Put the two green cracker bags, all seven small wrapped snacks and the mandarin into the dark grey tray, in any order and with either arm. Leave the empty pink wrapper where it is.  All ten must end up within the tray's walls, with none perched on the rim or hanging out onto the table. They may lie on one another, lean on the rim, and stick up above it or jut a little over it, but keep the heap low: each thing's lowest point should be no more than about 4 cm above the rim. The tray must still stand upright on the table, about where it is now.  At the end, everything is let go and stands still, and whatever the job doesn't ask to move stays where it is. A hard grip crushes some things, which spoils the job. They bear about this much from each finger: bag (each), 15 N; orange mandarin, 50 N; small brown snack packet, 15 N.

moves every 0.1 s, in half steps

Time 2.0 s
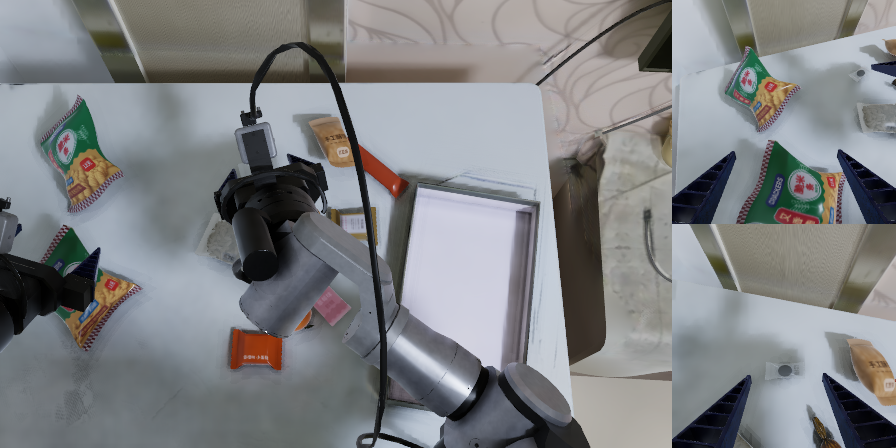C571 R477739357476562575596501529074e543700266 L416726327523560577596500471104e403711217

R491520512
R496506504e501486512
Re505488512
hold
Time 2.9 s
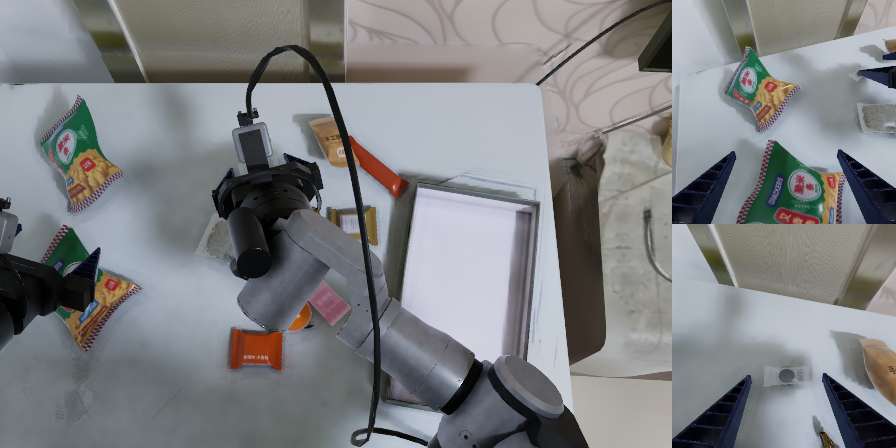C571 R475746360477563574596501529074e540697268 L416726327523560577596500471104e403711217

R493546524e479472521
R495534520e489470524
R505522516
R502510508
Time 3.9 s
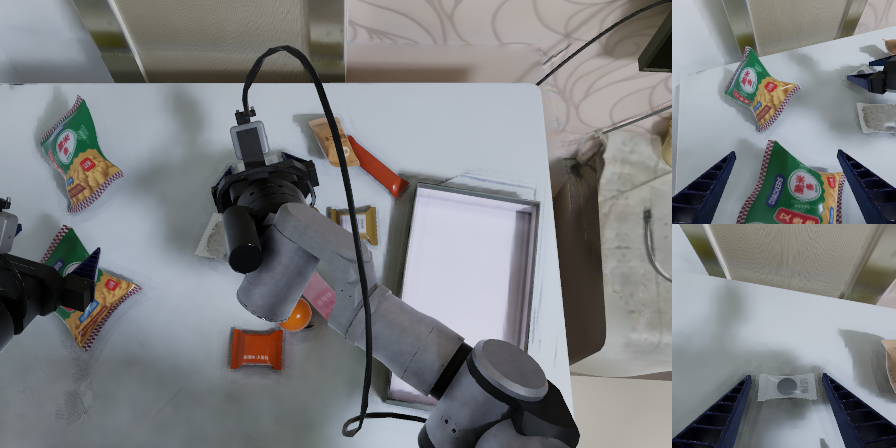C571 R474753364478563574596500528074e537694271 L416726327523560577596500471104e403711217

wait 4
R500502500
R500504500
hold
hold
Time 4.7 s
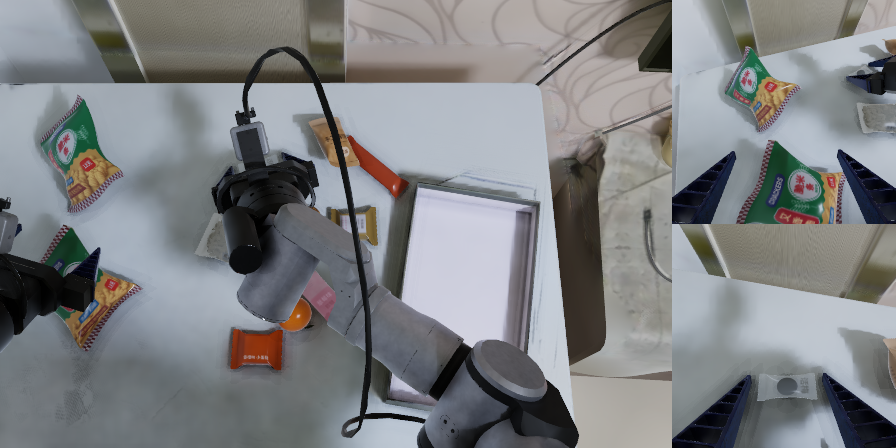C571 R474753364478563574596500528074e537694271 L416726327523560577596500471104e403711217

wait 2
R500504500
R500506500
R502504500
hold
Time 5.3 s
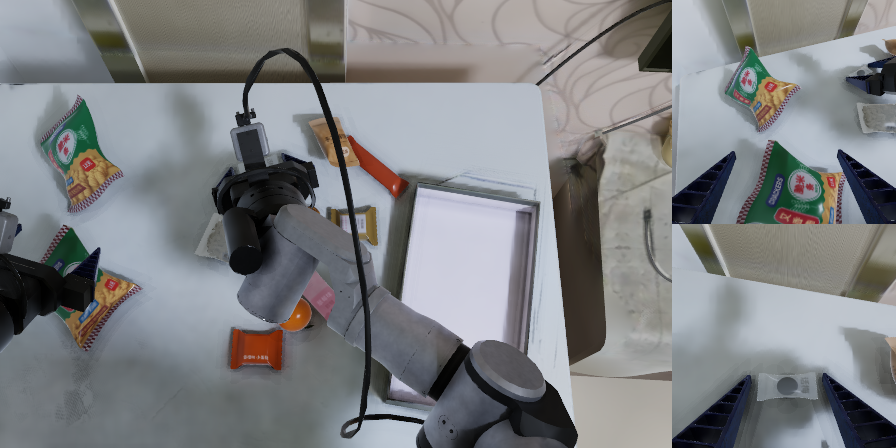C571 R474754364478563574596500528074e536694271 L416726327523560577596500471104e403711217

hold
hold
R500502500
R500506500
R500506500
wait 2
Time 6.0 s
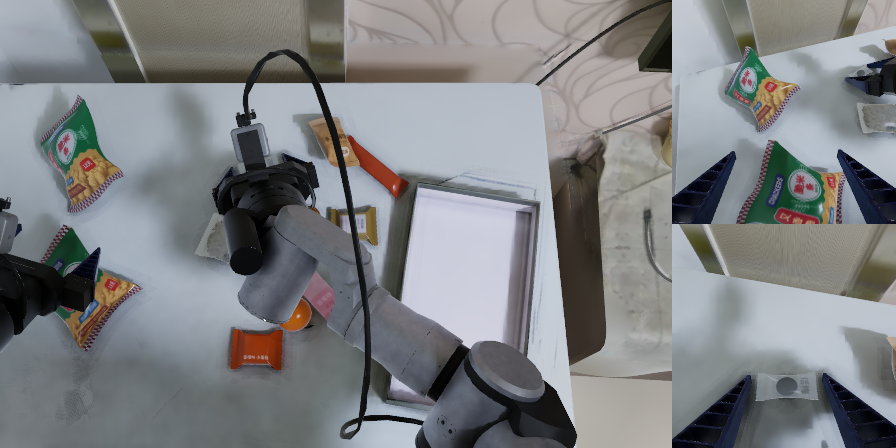C571 R474755364478563574596500529074e536694271 L416726327523560577596500471104e403711217

hold
R500502498500500500494
R500502498500500500494
R500502498500500500488
R500502498500500500488
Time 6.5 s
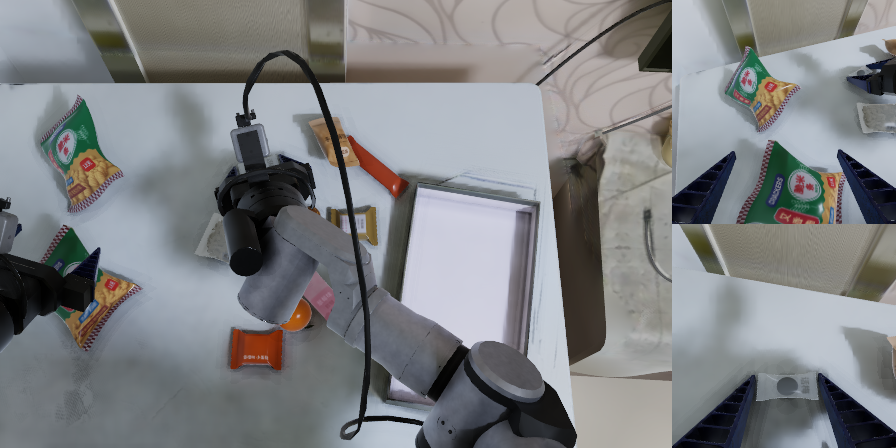C571 R474755364478563575596500529062e536694270 L416726327523560577596500471104e403711217

R500502498500500500488
R500502498500500500488
R500500500500500500488
R502500500500500500488
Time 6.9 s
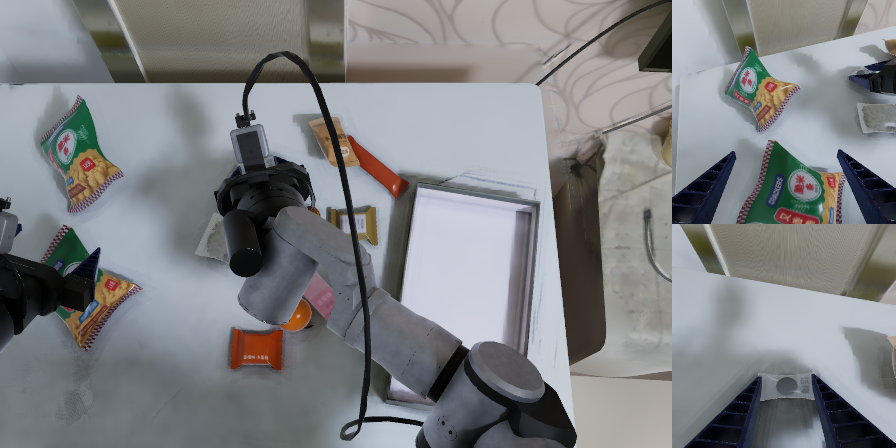C571 R474755364478563575596500529051e536694270 L416726327523560577596500471104e403711217

R502500500498500500488
R502500500498500500494
R502500500500502500494
R502502500500502500494
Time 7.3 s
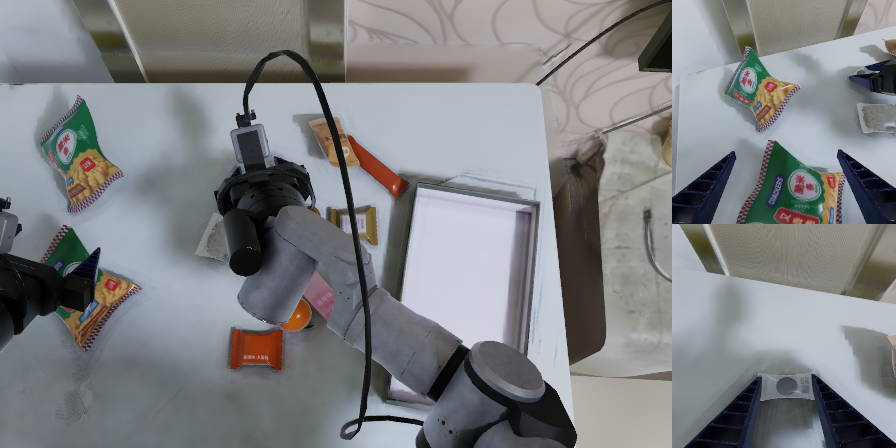C571 R474755364478563574596500528050e536694270 L416726327523560577596500471104e403711217

R500502500500500500504
hold
hold
R502490500
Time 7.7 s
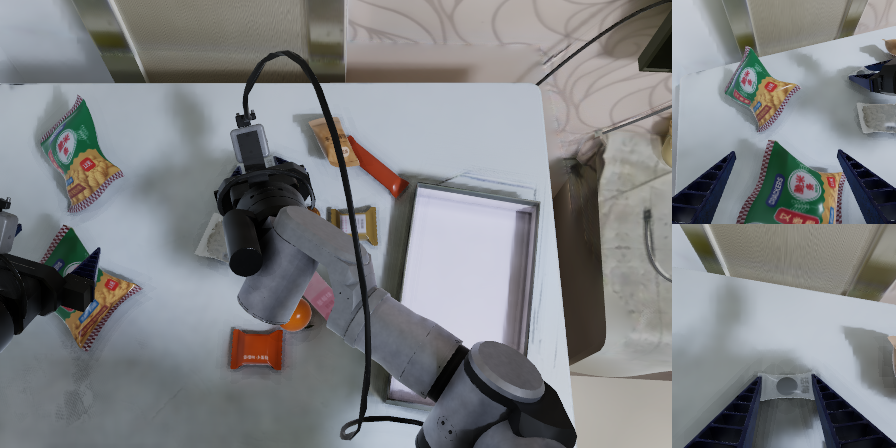C571 R474755364478563574596500528050e537694271 L416726327523560577596500471104e403711217

R502480500
R504450502
R502426502e531474525
R537424490e569482521
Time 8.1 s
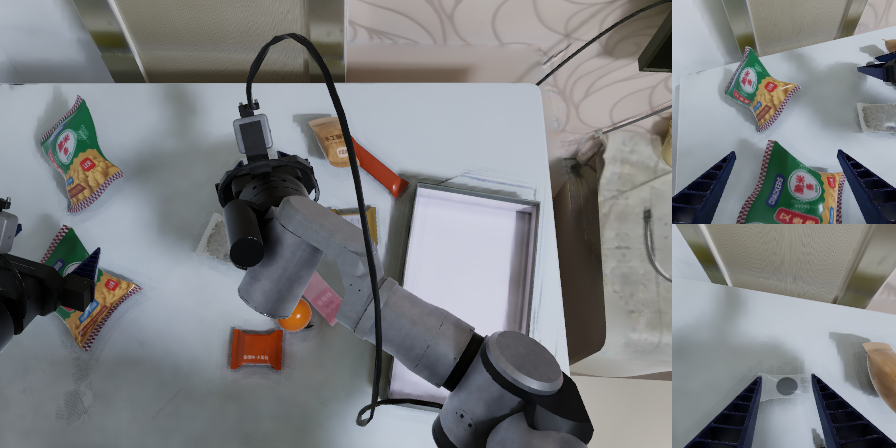C571 R477746363478564574596501528050e543692272 L416726327523560577596500471104e403711217

R571438473504500500500
R602464459502504500500
R606468453502504502500
R616478451
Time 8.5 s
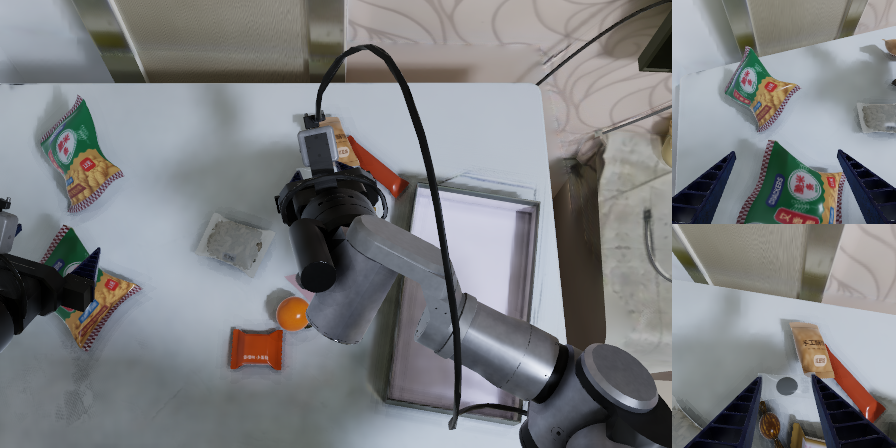C571 R498739354481564575597500525050e565693269 L416726327523560577596500471104e403711217

R614480451502504502500
R618484451502506500500
R616484451502504502500
R618496453500504502500
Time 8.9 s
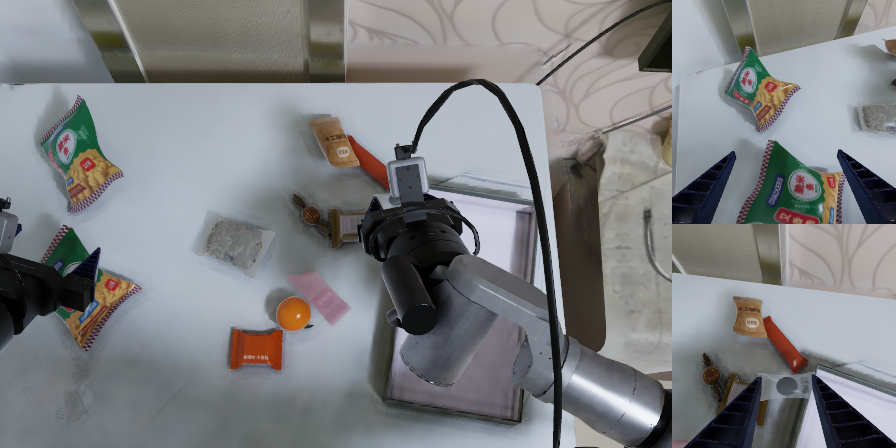C571 R524737344484564575598500521050e587692257 L416726327523560577596500471104e403711217

R616506453502504500500e588486414
R590532464502504500500e556502421
R563556475
R531558487
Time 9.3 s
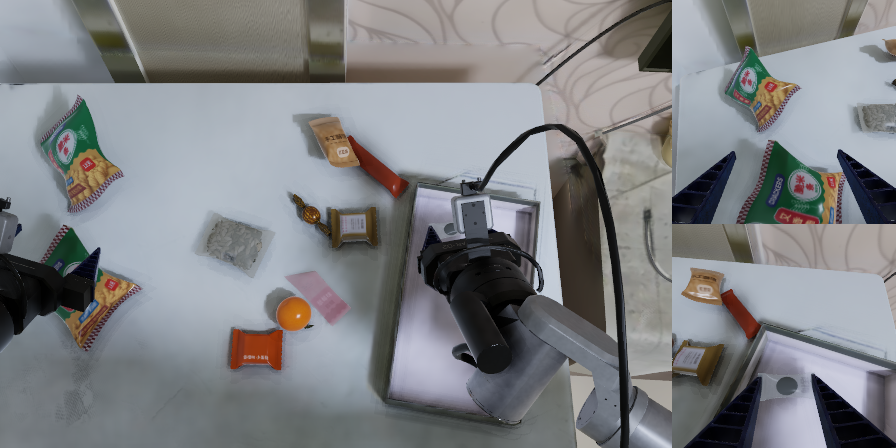C571 R540746337485563576598500519050e598692243 L416726327523560577596500471104e403711217

R514556497
R498538502
R500526502
R498506504
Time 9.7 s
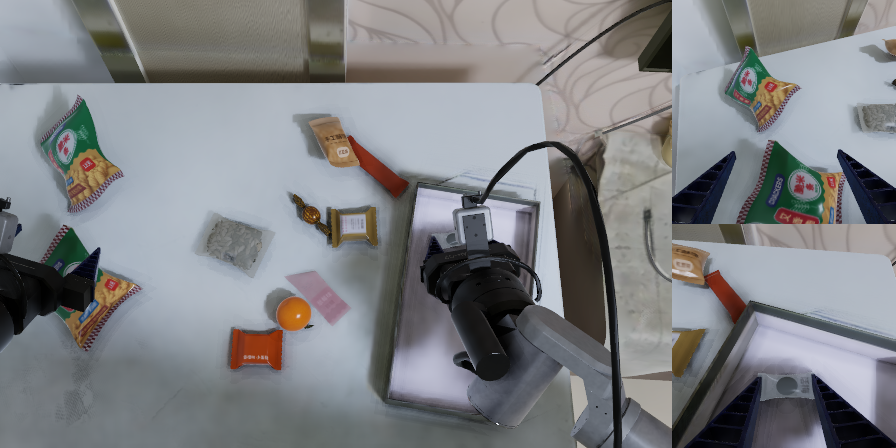C571 R541753337485563576598500519050e597695241 L416726327523560577596500471104e403711217

hold
R498496504
R498496504
R498496502
R498496502
R498498502
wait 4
R500496500500502500521
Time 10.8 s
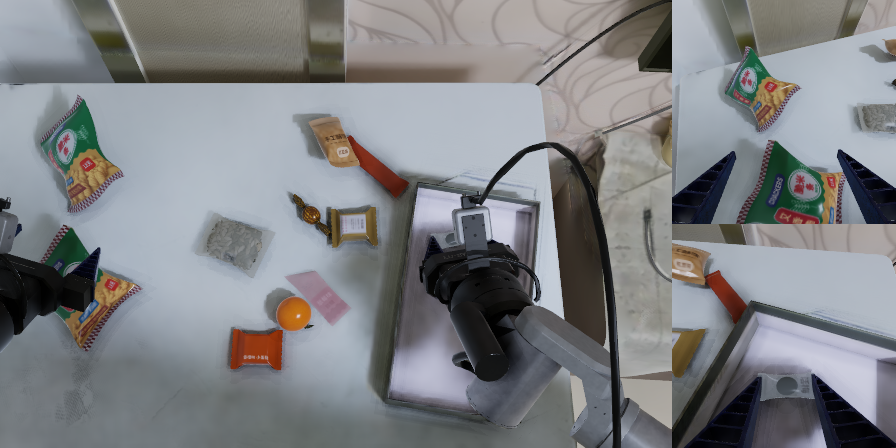C571 R541753337485563576598500519054e597695241 L416726327523560577596500471104e403711217

R500492500500502500521
R500476502500500500513
R500464502
R492442502500494500500
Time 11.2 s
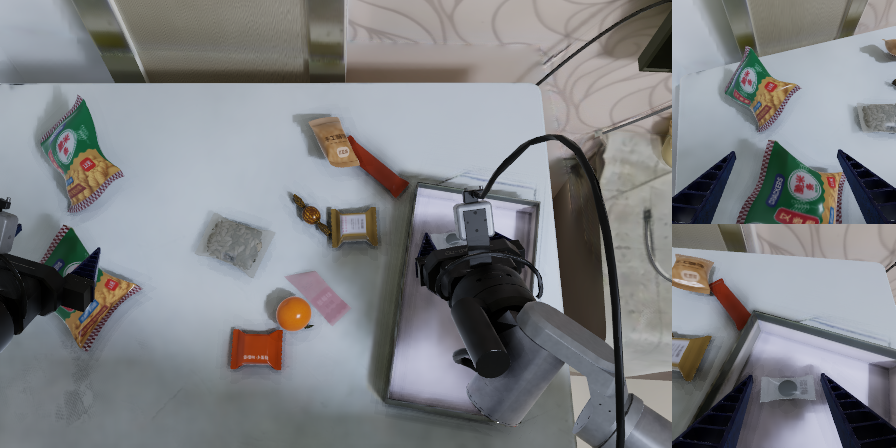C571 R541749337486563576598500518070e598693242 L416726327523560577596500471104e403711217

R480428499496488500500
R438438499492472496500
R400456497490460496500
R378480492484452493500
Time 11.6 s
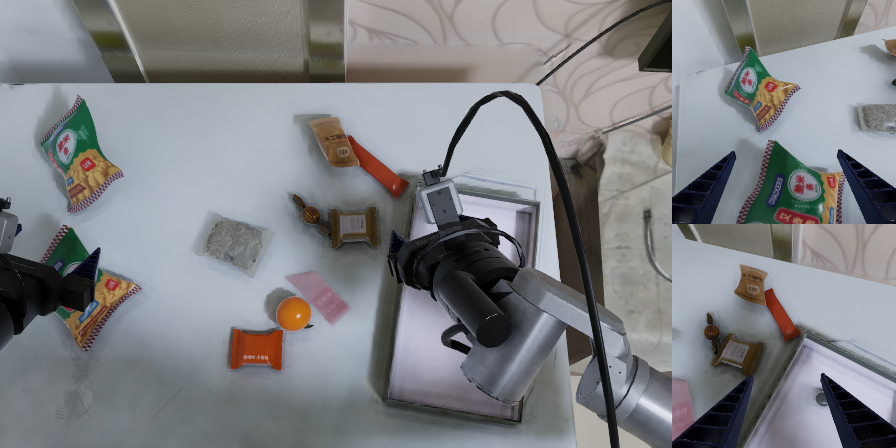C571 R525738335470570565591500541070e597685253 L416726327523560577596500471104e403711217

R374496492482446489500e442488579
R372504492485442487500e426490581
R374508494485442487500
R376508494487446485500
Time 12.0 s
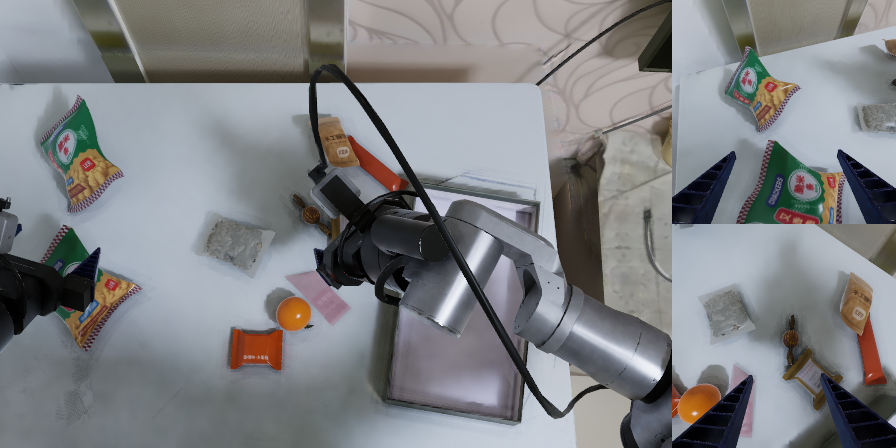C571 R498739333454580539565500576070e581682270 L416726327523560577596500471104e403711217

R376508496489448483500
R386512495491456486500
R400512499493466488500
R436518501494480490500
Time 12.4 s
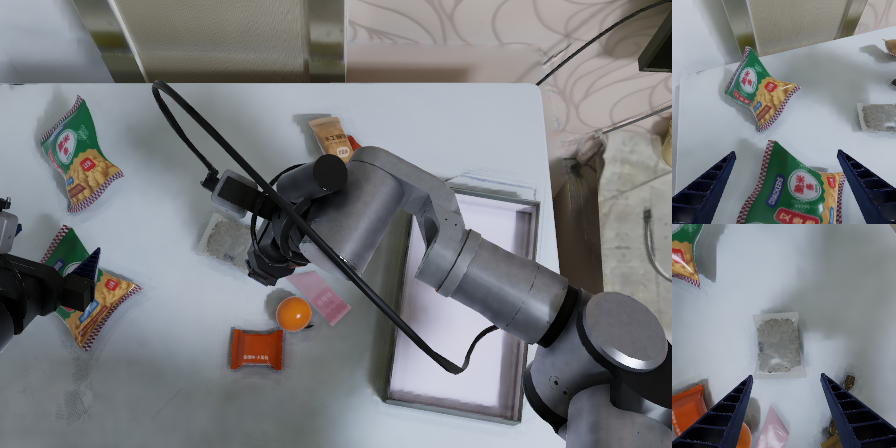C571 R475741331453586520539500592070e559678280 L416726327523560577596500471104e403711217

R462518504498492496500
R488516503e478510497
R496506500
hold
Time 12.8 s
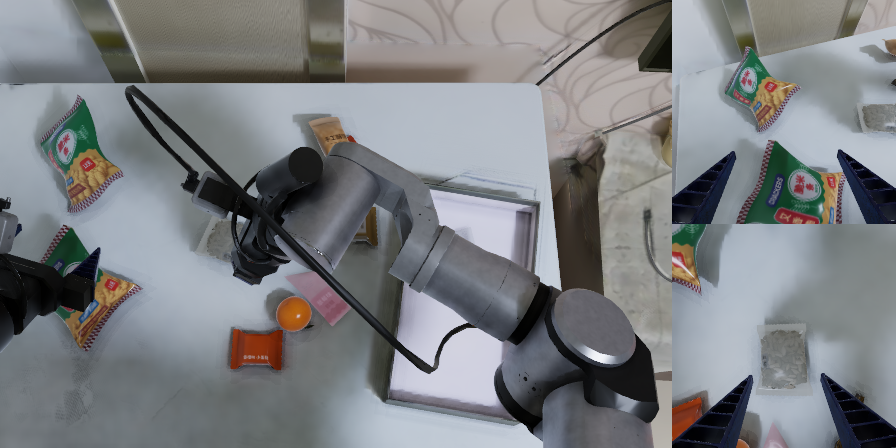C571 R471743332453586519537500593070e553679281 L416726327523560577596500471104e403711217

hold
hold
R492516502500500500510
R482530503500500500510
R476542503498500498506
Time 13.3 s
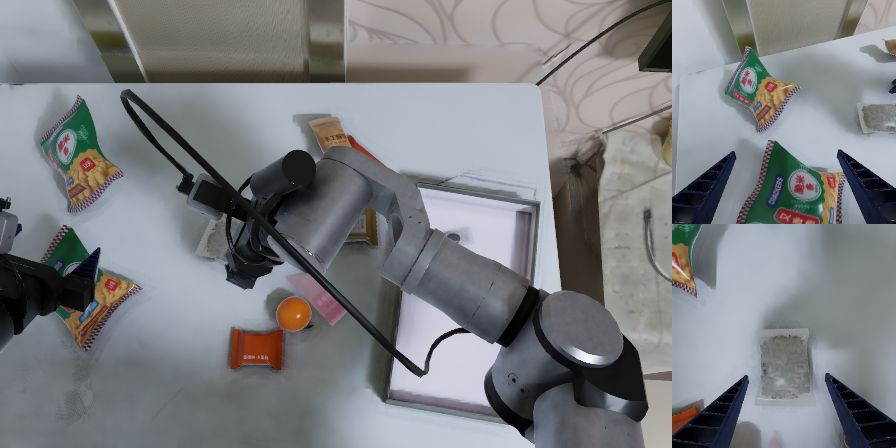C571 R469747332453586518537500593080e550680280 L416726327523560577596500471104e403711217

R478546509
R484536509
R492524506
R496510504
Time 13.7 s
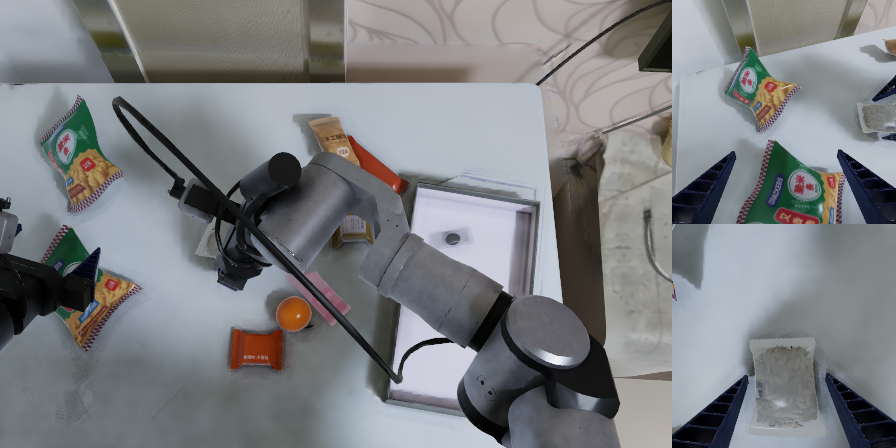C571 R466754334454587518537501593080e544681280 L416726327523560577596500471104e403711217

hold
hold
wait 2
R498500500500500500495
R500500500500500500495
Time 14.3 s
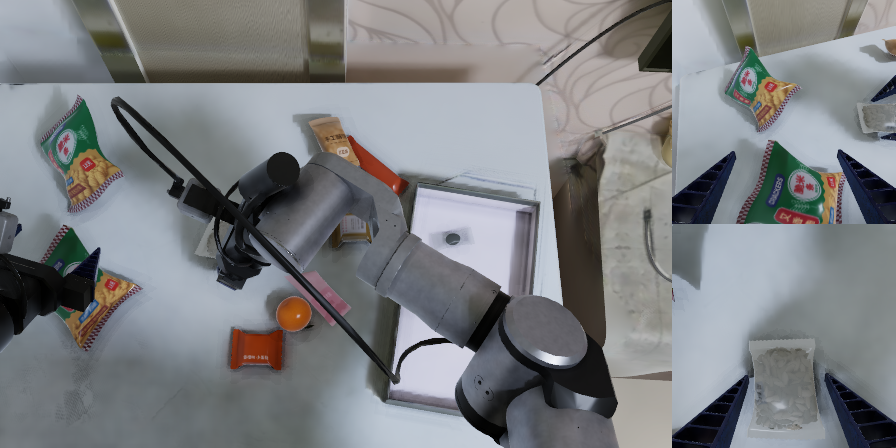C571 R465754334454587518537500593077e544681280 L416726327523560577596500471104e403711217

R500500500500500500492
R500500500500500500492
R500500500500500500492
R500500500500500500492
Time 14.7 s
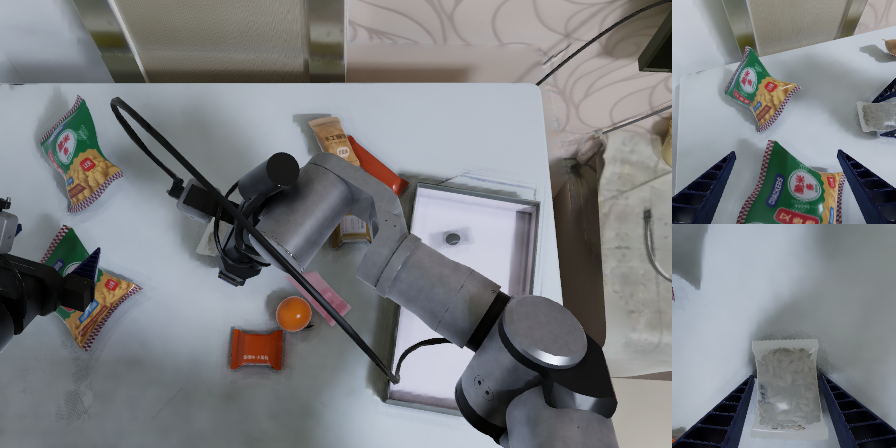C571 R465754334454587518537500593066e544681280 L416726327523560577596500471104e403711217

R500500500500500500492
R500500500500500500492
R500500500500500500492
R500500500500500500492
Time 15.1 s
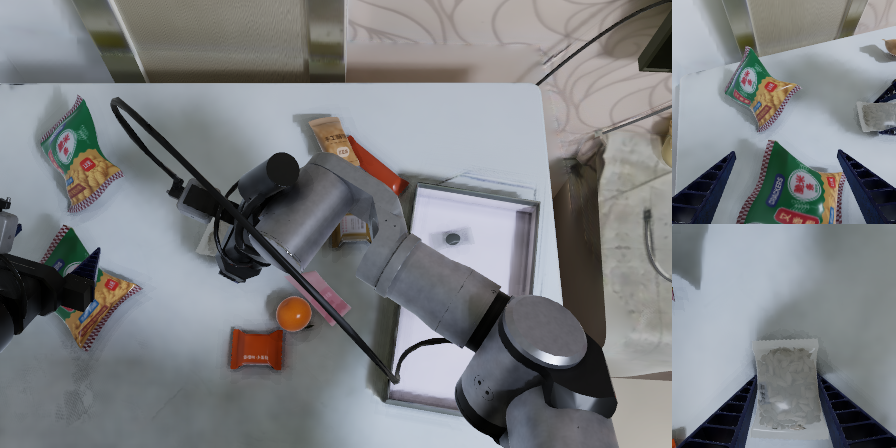C571 R465754334454587518537500593059e544681280 L416726327523560577596500471104e403711217

R500500500500500500492
R500500500500500500495
R500500500500500500495
R500488500500502500506
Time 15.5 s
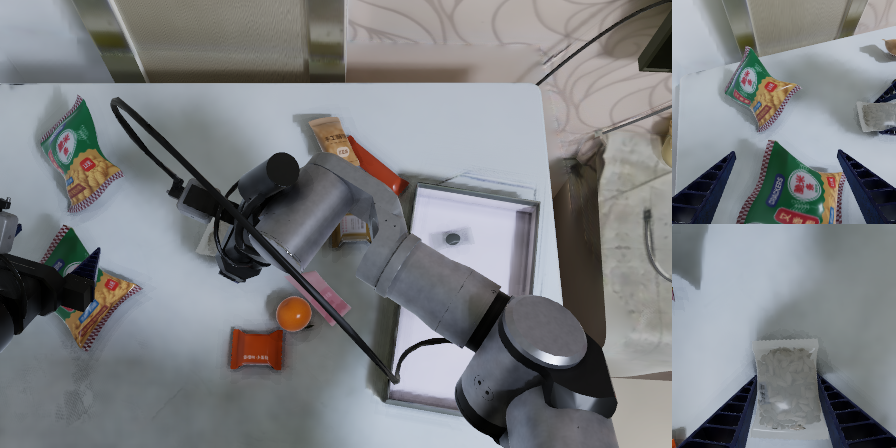C571 R465753334454587518538500593058e545681280 L416726327523560577596500471104e403711217

R502476500
R532462495502512500500
R560454491502524502500
R597462482500540500500
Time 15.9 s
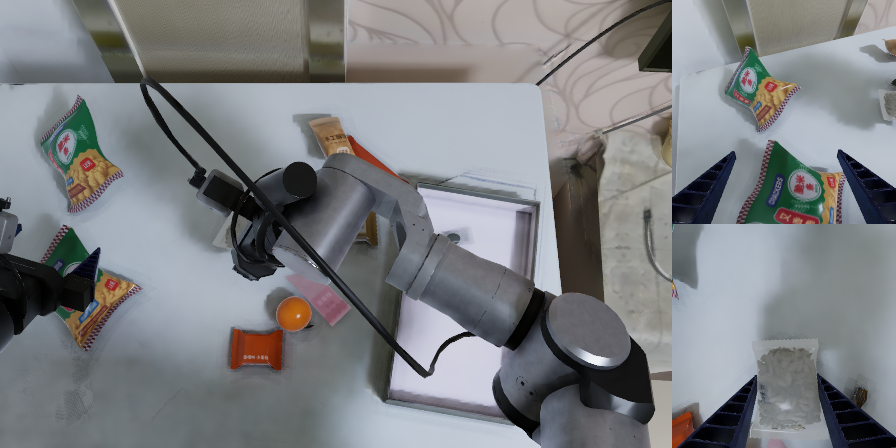C571 R475746333457587525551500586058e556681279 L416726327523560577596500471104e403711217

R615466473500552500500
R627472472502558500500
R627474472502564502500
R629476472500568500500
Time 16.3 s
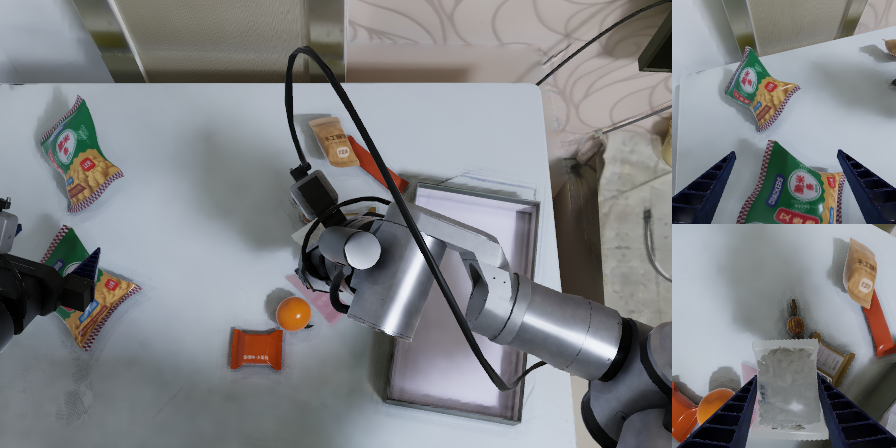C571 R502740328474587542585500553058e576682273 L416726327523560577596500471104e403711217

R629476472500568500500
R629484474502566500500e558514453
R633492474502564500500e556514451
R615524475500556500500
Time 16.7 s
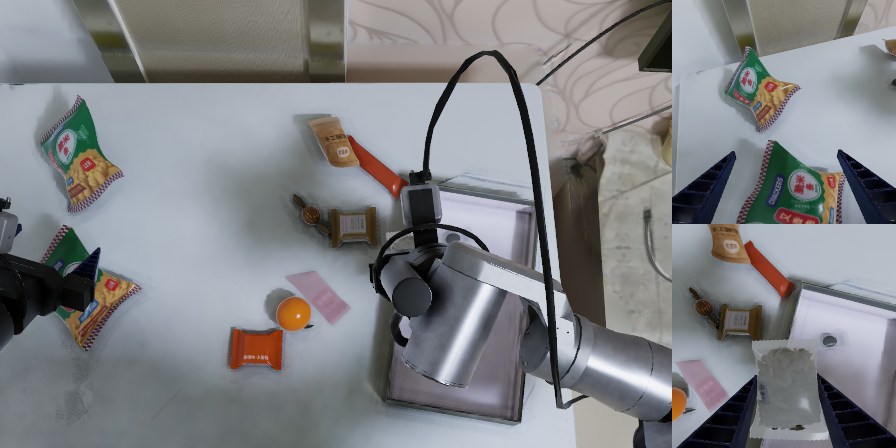C571 R529738323497587550600500507058e588684264 L416726327523560577596500471104e403711217

R601550481500548500500
R561562483498534500500
R528560493500522500500
R506546496500510500500
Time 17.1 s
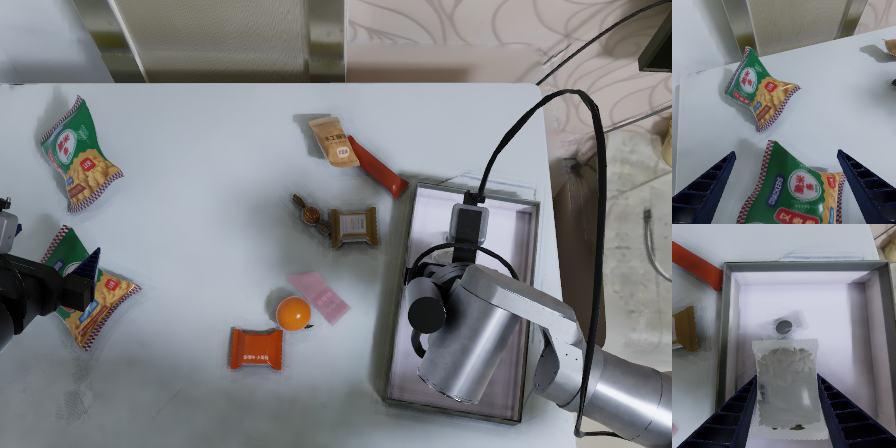C571 R540749321507586550599500485058e591688258 L416726327523560577596500471104e403711217

R504534494
R500514500
R500506498e502494502
Re504492504
